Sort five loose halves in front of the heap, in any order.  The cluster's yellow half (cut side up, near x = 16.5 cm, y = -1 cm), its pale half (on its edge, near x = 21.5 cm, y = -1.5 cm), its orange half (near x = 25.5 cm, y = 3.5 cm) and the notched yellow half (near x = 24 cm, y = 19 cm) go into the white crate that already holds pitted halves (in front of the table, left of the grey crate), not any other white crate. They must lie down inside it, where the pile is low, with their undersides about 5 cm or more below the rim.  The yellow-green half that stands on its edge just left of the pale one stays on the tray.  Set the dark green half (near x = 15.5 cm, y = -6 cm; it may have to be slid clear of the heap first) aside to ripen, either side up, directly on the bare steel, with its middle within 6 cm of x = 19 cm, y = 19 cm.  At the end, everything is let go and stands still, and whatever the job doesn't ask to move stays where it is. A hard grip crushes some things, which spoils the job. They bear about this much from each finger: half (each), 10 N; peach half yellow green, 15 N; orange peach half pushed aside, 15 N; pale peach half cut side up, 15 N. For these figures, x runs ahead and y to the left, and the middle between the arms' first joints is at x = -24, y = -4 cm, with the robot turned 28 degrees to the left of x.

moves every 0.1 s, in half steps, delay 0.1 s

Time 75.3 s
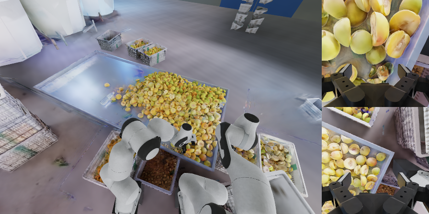C550 R613710344499600500495500400085e556632240 L555775367507600496494497400084e479636322

L510542502501498494470
L508550500501500494485
L508548500
L508546500
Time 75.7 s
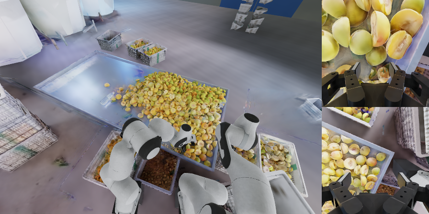C550 R613710344499600500495500400085e556632240 L555779367508600497494497400054e480637323

L508540500
L508536502500500498500
L510528502
L510528502
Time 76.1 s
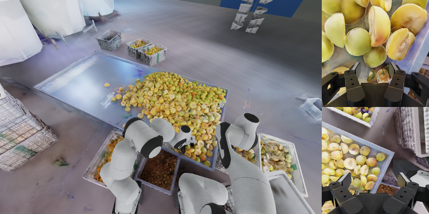C550 R613710344499600500495500400085e556632240 L554782366507600496494497400054e481638324

L510530502
L510534502498500498500
L509532504
L511528505
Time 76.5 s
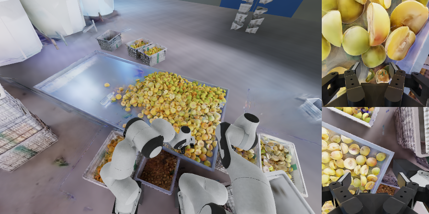C550 R613710344499600500495500400085e556632240 L554784365507600495494496400054e482639325

L513522507
L514518509
L514516509
L514516509
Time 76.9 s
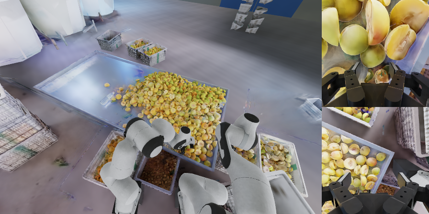C550 R613710344499600500495500400085e556632240 L554785365507600495494496400054e482640326

L513516507
L509514506
L505508503
hold
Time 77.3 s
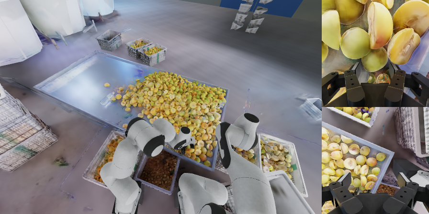C550 R613710344499600500495500400085e556632240 L556787366508600495495496400054e483641327

L500496502
L498494502
L496494499
L496494499
